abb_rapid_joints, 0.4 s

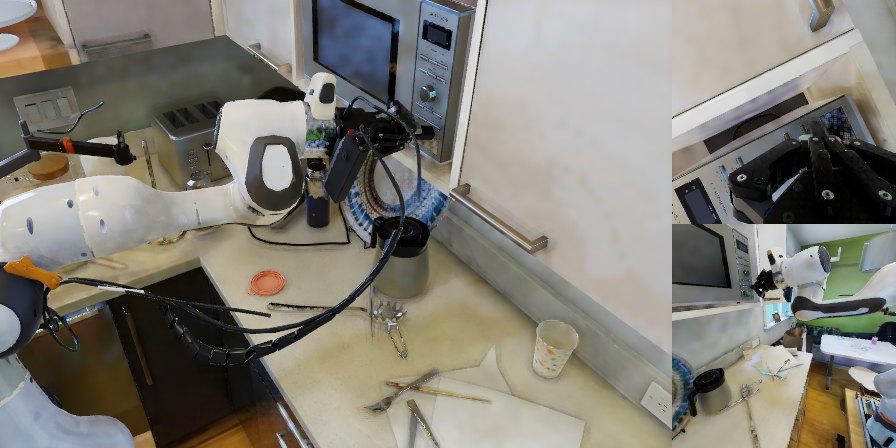R joints -63 -21 60 -102 -27 170 -19, 701 85 591, 96 -22 -16, -4 46 -89, 1. Camera 176 -581 1032, 37 70 -60, 88 -47 0
MoveAbsJ [-63.3,-21.1,59.6,-102.3,-26.8,169.7,-19.2], vmax, fine, tool0;
g_MoveTo 1.0;

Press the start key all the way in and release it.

MoveAbsJ [-63.7,-21.2,59.9,-101.5,-26.9,169.2,-19.1], vmax, fine, tool0;
g_MoveTo 1.3;
